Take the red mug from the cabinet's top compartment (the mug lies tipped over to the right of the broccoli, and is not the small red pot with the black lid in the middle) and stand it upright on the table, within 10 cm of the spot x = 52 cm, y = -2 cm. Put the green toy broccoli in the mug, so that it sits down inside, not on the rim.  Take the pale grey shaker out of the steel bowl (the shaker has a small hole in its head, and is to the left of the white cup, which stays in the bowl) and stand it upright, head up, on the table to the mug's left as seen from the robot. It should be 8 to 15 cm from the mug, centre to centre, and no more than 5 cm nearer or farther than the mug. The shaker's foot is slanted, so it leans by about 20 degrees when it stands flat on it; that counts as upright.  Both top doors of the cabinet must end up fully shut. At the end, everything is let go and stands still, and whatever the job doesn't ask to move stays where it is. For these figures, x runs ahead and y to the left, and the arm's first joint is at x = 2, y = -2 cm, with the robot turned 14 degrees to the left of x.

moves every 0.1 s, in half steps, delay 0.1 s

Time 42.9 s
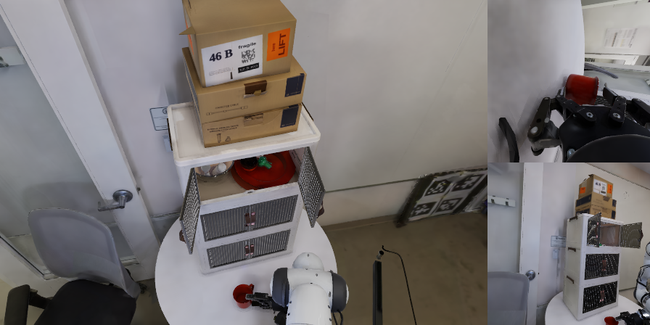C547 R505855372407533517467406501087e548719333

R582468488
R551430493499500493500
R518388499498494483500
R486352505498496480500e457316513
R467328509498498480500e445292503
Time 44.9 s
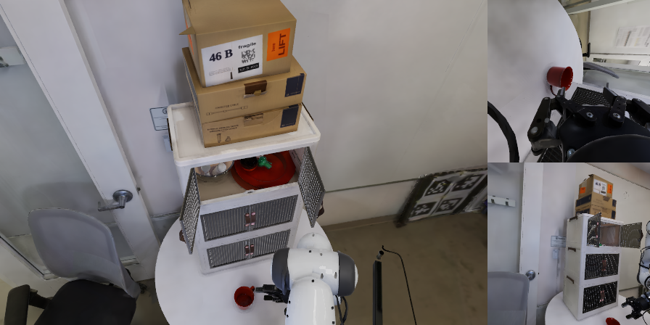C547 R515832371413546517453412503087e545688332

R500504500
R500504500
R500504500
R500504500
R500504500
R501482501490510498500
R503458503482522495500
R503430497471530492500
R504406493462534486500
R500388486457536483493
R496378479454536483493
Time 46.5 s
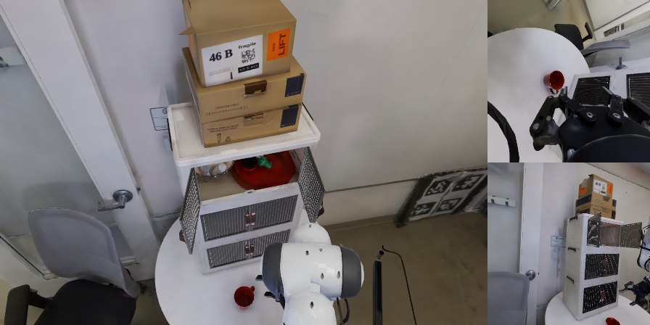C547 R516806370426563524455427552076e537656318

R501352475457534475500
R505346485463536475493
R504342493470538474500
R506346500475540477495
R504352504479542478500
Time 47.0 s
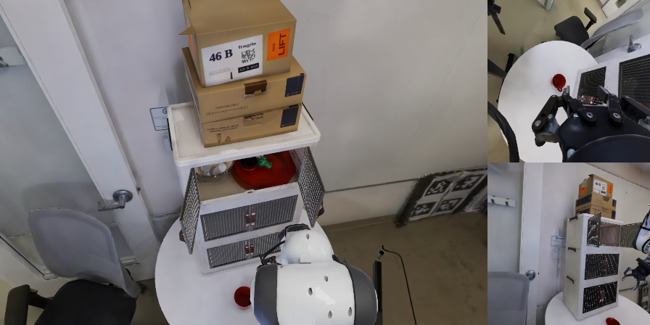C547 R517783369441578521460449576067e531635296

R505362509482542481495
R505370514486544483500
R505378520491544484494
R504384524492544486500
R502390528495544486495
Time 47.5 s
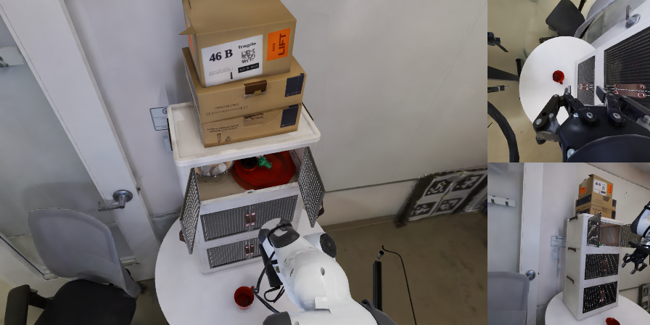C547 R519760373456586525476462589060e533626273

R500396533496544484500
R502404534496544484495
R505412537498542483500
R510422540499544482500
R513426546501546480500
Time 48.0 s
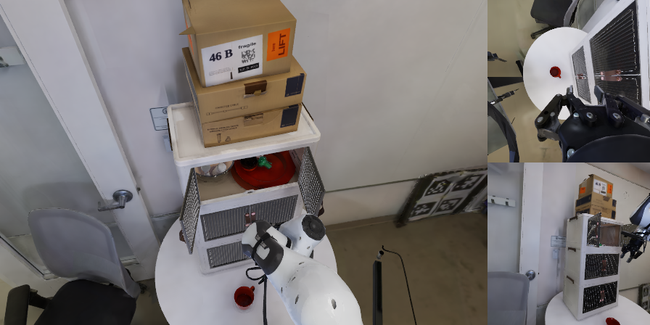C547 R519744379472591529496468595054e534624262

R515428557506548483500
R515430566510550485500
R513430575519552491500
R510432584526552495500
R502434589531548504500
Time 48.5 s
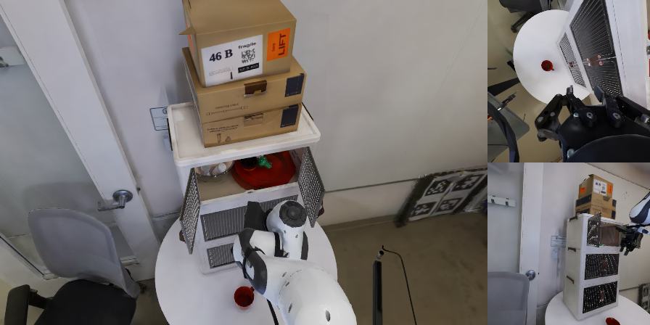C547 R522733387492592538520464591054e532623259

R496440595536544510500
R490446597539540518500
R487452597540536522500
R489456593540530528500
R492456590540528531500
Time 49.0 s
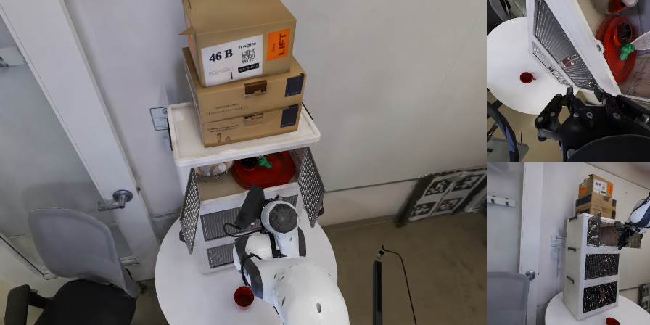C547 R524723401499581558545449573054e530624262

R496456589541524532500
R499456589543524534500
R500458593543524537500
R498462600540522539500
R492470612536520541500
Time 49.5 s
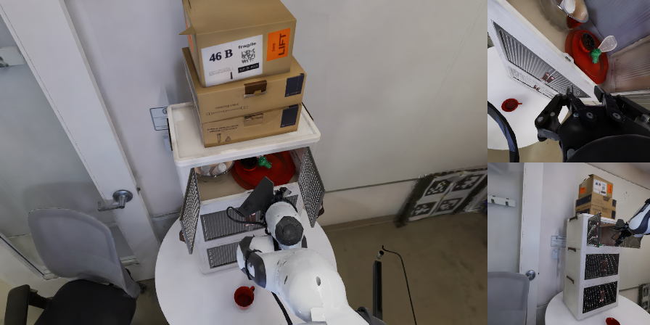C547 R526717413496564577565443550054e532626272

R491478621533516541500
R485484613527510538500
R481494617523506536500
R479500618519504535500
R478500617516502534500
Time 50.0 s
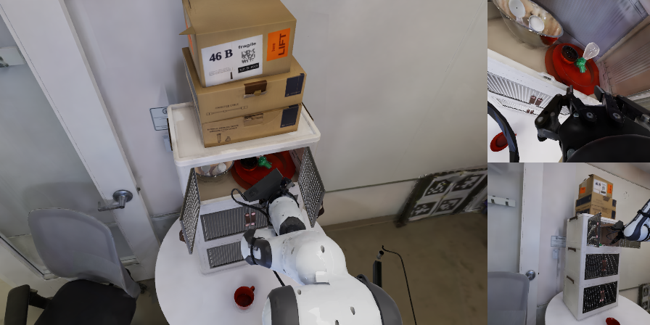C547 R527716429493551586580451536054e536631288

R477498604515502530500
R477498593512500527500
R479498580511500523500
R480496569508498520500
R481492559508498517500e538540544
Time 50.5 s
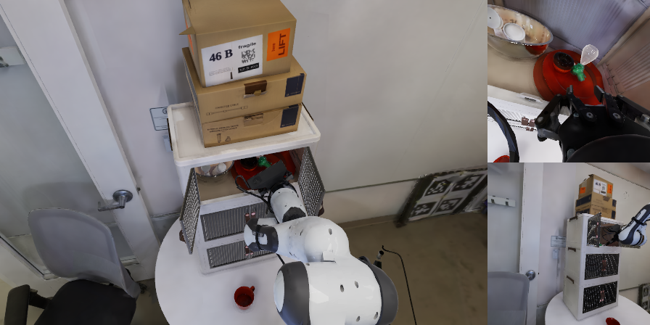C547 R527719442489547588586461532054e542639300

R482490550507498516500e537536536
R483490546507498513500
R486492543505500511500
R486494541504500510500
R485494539504500510500
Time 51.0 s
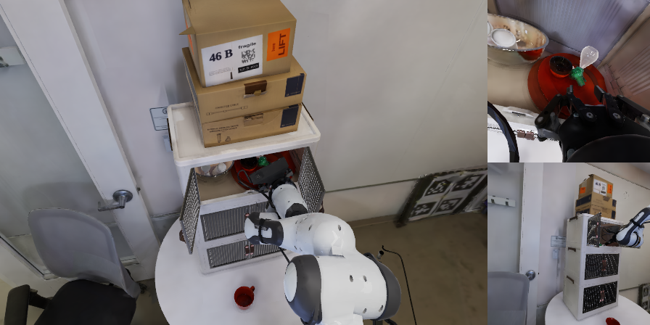C547 R527720448486545588589466532054e547643305

R486492535504500507500
R486490529504500507500
R487488524503498506500e514516512
R485486519504498504500e512512510
R485486517
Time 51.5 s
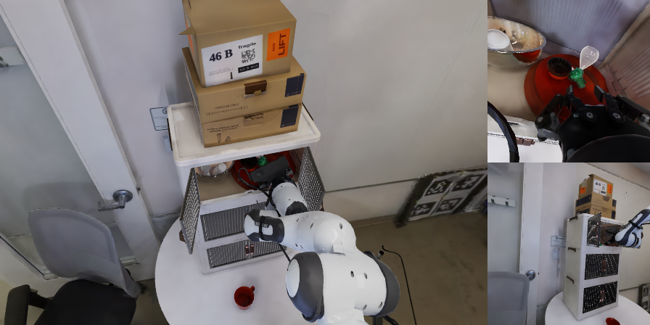C547 R527721451485544588589468531054e548645307

R487488515
R488490514
R493494510
R497496506
hold
